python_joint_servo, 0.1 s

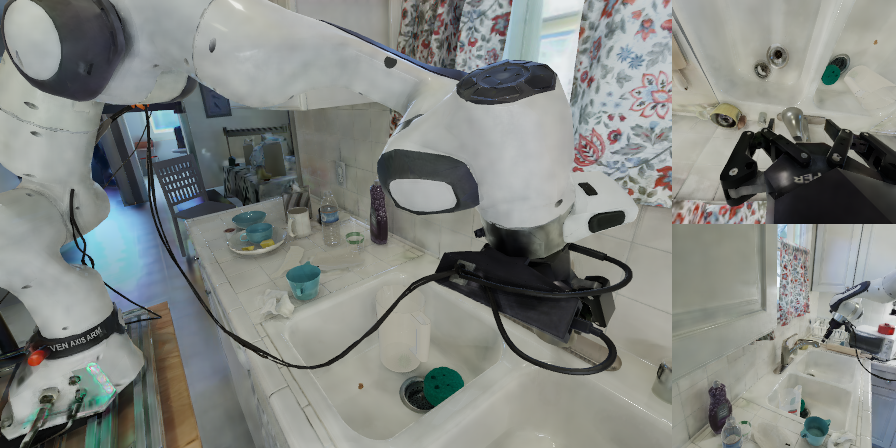R joints -39 34 -8 -89 37 137 -73, 589 -505 219, 46 1 -89, -9 100 -3, 88. Camera 171 -684 532, 46 80 -39, 85 -52 -8
arm.servo_j([-0.674, 0.587, -0.132, -1.553, 0.639, 2.388, -1.276])
arm.gripper.move(0.088)

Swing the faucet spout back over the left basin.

arm.servo_j([-0.707, 0.690, -0.078, -1.471, 0.689, 2.438, -1.394])
